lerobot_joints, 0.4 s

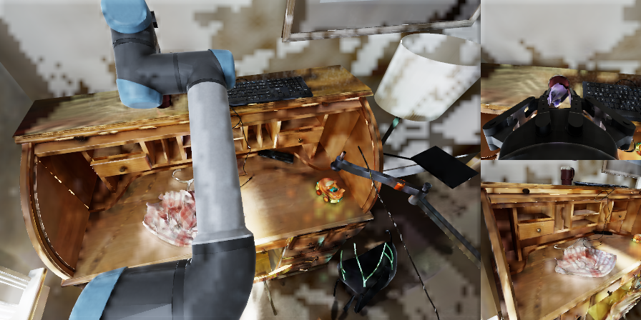R joints -184 -54 30 -110 -83 -7, 858 103 740, 70 7 -71, 10 -99 0, 36. Camera 177 -14 1054, 66 -14 -74, -22 -98 -1
{"j1.pos": -184.1, "j2.pos": -54.0, "j3.pos": 29.6, "j4.pos": -109.6, "j5.pos": -83.0, "j6.pos": -7.3, "grip.pos": 42}

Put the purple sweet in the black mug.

{"j1.pos": -183.8, "j2.pos": -47.1, "j3.pos": 19.0, "j4.pos": -105.8, "j5.pos": -82.3, "j6.pos": -8.1, "grip.pos": 0}
